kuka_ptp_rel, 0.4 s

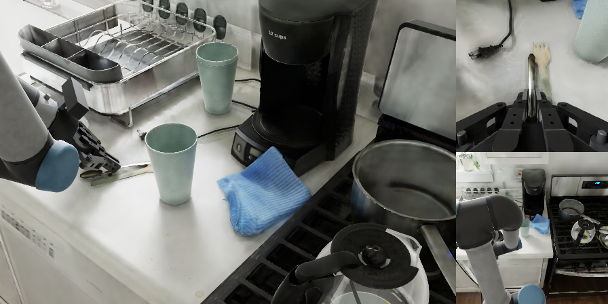R joints -152 -62 134 -190 -118 42, 444 253 25, 59 -23 -78, -36 -93 0, 7. Camera 68 -519 684, 52 60 -61, 75 -66 0

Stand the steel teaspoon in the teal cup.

PTP_REL {A1 -2.20, A2 -11.54, A3 -1.47, A4 15.14, A5 3.43, A6 0.37}
GRIP(0.5)
